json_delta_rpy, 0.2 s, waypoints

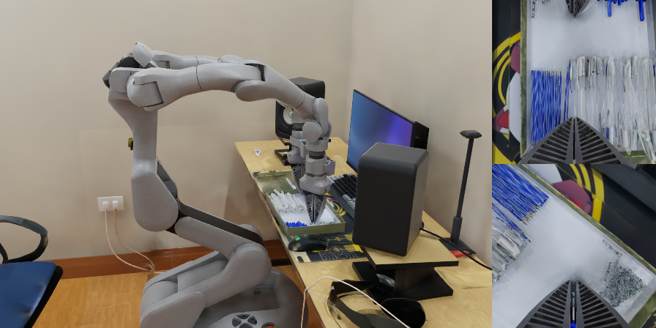R 569 -168 15, 3 3 -100, 66 -75 -1, 4. L 566 16 41, 1 -17 -98, -100 -3 0, 0. Camera 108 -1759 819, 13 93 -34, 99 -13 0

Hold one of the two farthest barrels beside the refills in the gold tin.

{"right": {"position": {"x": 1.2, "y": -0.8, "z": -1.7}, "rotation": {"roll": -0.1, "pitch": -0.3, "yaw": 0.3}, "grip": 0.01}, "left": {"position": {"x": 0.1, "y": 0.0, "z": -7.2}, "rotation": {"roll": 0.0, "pitch": -0.1, "yaw": -0.1}}}
